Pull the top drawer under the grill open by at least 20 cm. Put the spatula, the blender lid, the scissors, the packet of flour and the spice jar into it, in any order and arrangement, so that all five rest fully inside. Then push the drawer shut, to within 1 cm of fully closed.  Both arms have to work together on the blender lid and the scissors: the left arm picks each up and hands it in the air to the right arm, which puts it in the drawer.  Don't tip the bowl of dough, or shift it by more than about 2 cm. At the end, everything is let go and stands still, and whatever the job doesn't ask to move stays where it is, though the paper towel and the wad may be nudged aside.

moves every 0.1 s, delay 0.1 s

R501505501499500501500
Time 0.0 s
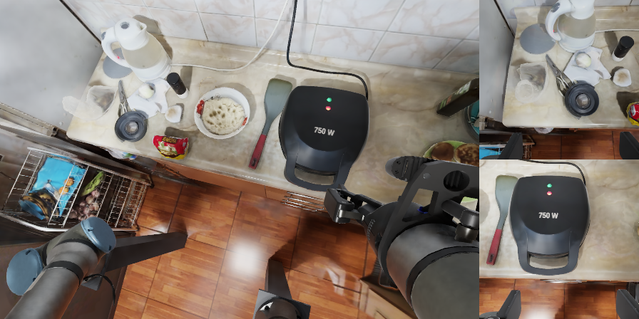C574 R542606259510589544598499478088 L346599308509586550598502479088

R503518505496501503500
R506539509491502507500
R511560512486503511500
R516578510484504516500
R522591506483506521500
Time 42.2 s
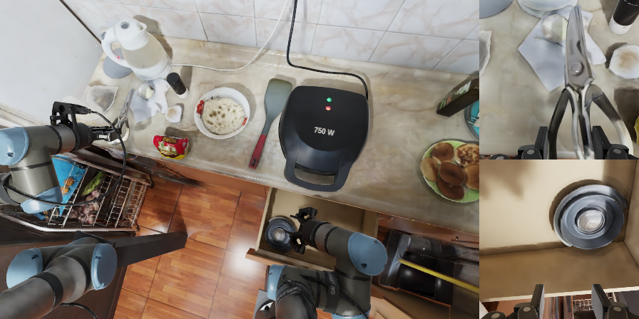C574 R518708245459590516464500407048 L372669320510587548598500481045

R501483500498498495500 L506492494501503500490
R500483500498498495500 L506492493
R501483500499499496500 L506493493501503500490
R501484499499499496500 L506494493
R501484500499499496500 L506494493500502500490
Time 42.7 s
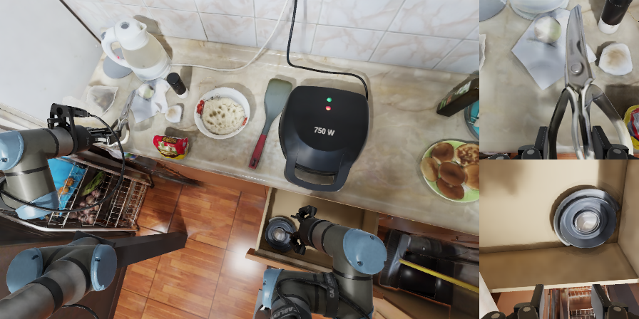C574 R518700244465593513466500406048 L375666317512587549597500477045

R501483500498498495500 L506493492500502500490
R500483500499498495500 L506493493500503500490
R501484500499499495500 L506492494
R500484500499499496500 L506492494501502500490
R501484500498499496500 L506492493501502500490
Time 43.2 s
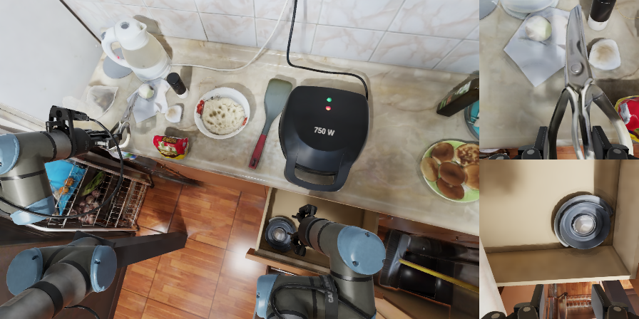C574 R519693244472595510469501405048 L377664314513587548597499474045

R500483499499498495500 L506492493501503500490
R501484499499498495500 L506494493
R500484499499498495500 L506493493500502500490
R501484500498499496500 L506493493500502500490
R501483500499499496500 L507491492500503500490
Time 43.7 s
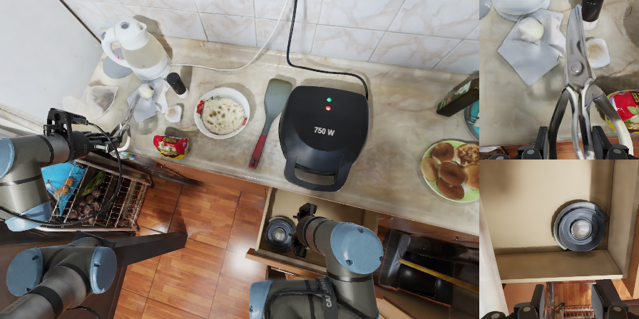C574 R519686244479597507471500404048 L380661311515587547596500471045

R501483500499499496500 L507490492501504500490
R500483500499498495500 L508488491501504500490
R500484500498498495500 L508488491501503500490
R501484499498499495500 L508488491500503500490
R501484499499499495500 L508489491500503500490
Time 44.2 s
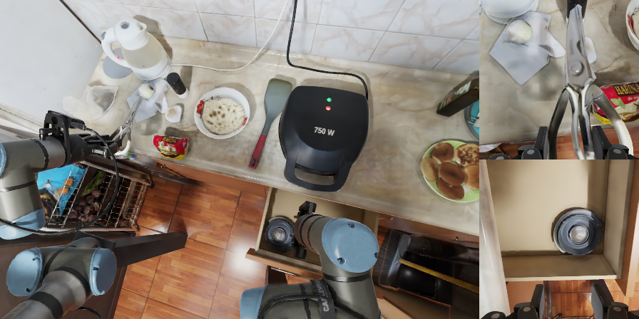C574 R519679244486599504473500404048 L383657306517587547594500466045

R501483499499499495500 L508488491500504500490
R501483500499498496500 L509489490501504500490
R501486500499499497500 L507490492501503500490
R500489500499499497500 L506492494
R500494500 L503495497
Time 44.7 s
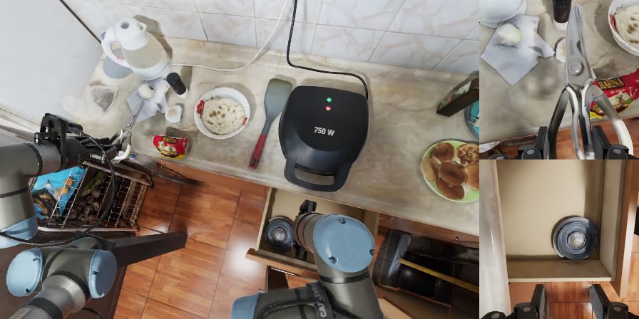C574 R520672243492600502475500403048 L387653302520587546592500461045

R500497500 L501496499
L500498500
L500498500
L500498501
L500498501
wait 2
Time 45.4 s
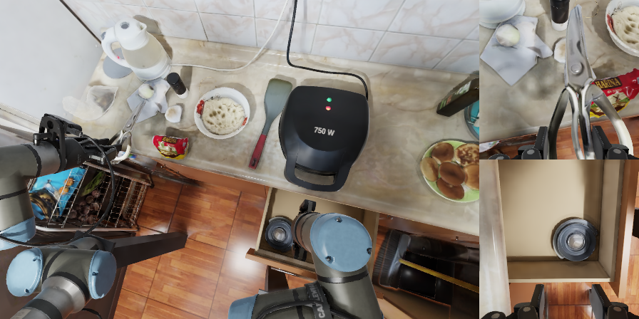C574 R520671243494600501475500403048 L387652302520587546592500461045

hold
L505499501500503500490
L520498503500508500490
L544498506500517500490
L568499506500524500490
L590502502500531500490
L609508493500536500490
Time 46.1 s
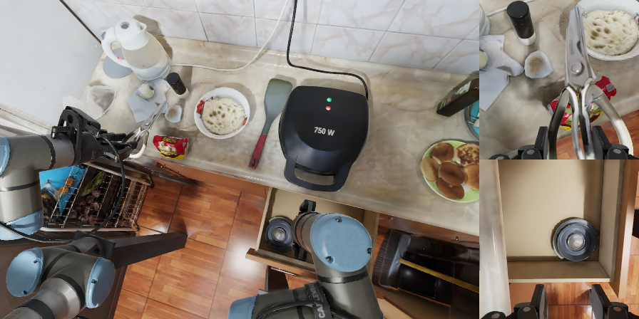C574 R520671243494600501475500403048 L405651304530586541581500441045

L625517480500540500490
L635526463500542500490
L638534444500543500490
L633542427501542499490
L582529448500526499490
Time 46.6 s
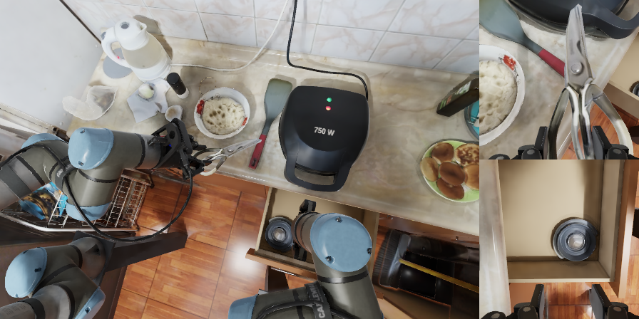C574 R520671243494600501475500403048 L463661290548586515529500404045

L572532442500523499490
L569535433500524500490
L583546411501530499490
L558537427500523499490
L534524452500514499490
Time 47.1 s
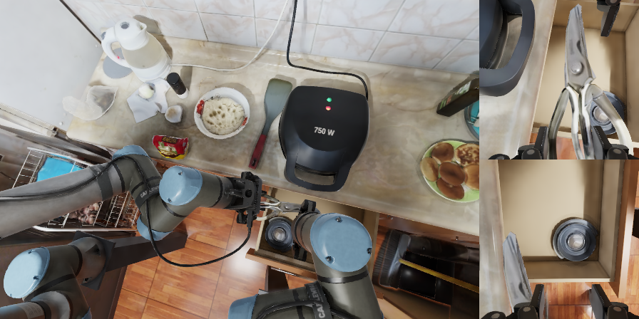C574 R520671243494600501475500403048 L499678259552586494487501401045

L514511479500506500490
L503503494
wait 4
L500499499
L500496499
L501491499
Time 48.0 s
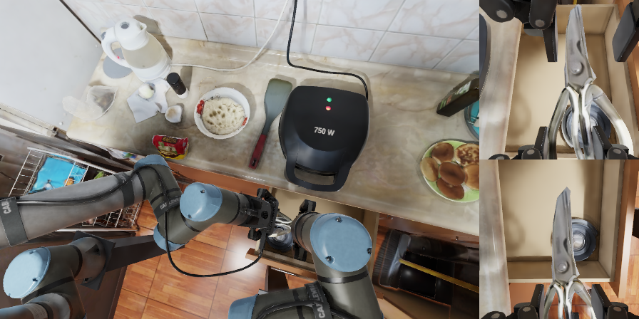C574 R520671243494600501475500403048 L505682250551585490479501402045

L502486500
L502484500
L501485499500499499490
L501485499
L501485499
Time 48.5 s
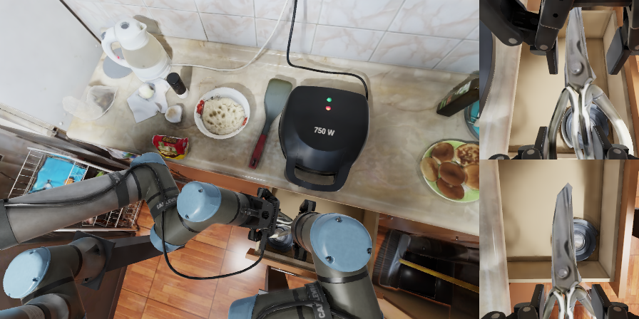C574 R520671243494600501475500403048 L506676250551585490479501402045

L501486499
L501487500
L501488500
L500488500
L500490500
